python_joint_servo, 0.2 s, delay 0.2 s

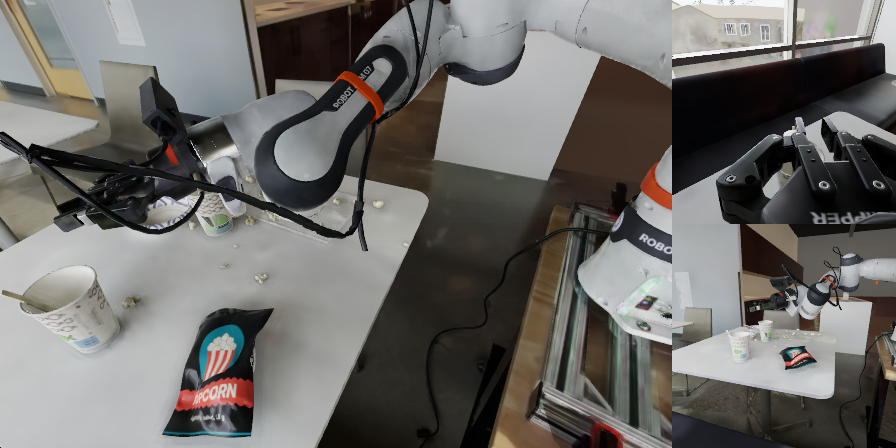R joints -28 81 64 -112 -38 205 132, 637 450 213, 47 86 -19, 88 -48 0, 26. Camera 173 530 447, 46 -64 -62, -82 -57 -3
arm.servo_j([-0.492, 1.414, 1.115, -1.947, -0.655, 3.573, 2.308])
arm.gripper.move(0.026)

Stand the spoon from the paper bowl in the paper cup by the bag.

arm.servo_j([-0.491, 1.428, 1.121, -1.939, -0.658, 3.569, 2.303])
